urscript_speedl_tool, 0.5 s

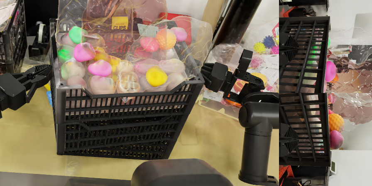R 261 649 777, -93 0 36, 36 0 93, 0. L -133 645 655, 65 -1 76, 76 0 -65, 0. Camera 976, 14 72 68, 98 -19 0

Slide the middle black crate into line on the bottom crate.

speedl(in_tool([-0.093, 0.013, -0.036, 0.00, 0.00, 0.00]), a=5) # right
rq_move(255) # right
speedl(in_tool([-0.094, -0.029, -0.019, 0.00, 0.00, 0.00]), a=5) # left
rq_move(255) # left
